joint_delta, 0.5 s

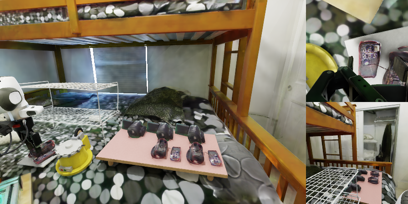R joints 139 11 -64 -158 5 163 45, 135 365 94, 11 -3 -99, -43 90 -8, 66. Camera 217 -471 509, 57 77 -30, 80 -60 -2

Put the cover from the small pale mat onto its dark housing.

R276542759498710567323499
